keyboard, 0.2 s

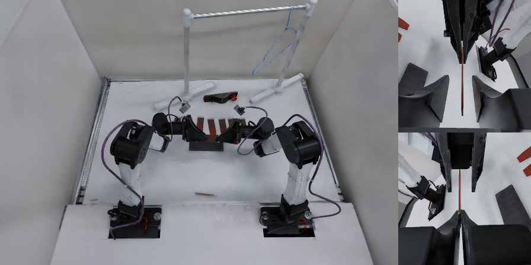R 85 846 462, -100 -5 7, 1 72 70, 2. L 22 842 471, 100 -4 1, -2 -72 -69, 32. Camera 978, 0 87 50, 100 0 0

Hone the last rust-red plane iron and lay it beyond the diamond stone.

R> x2 L> s1 x4
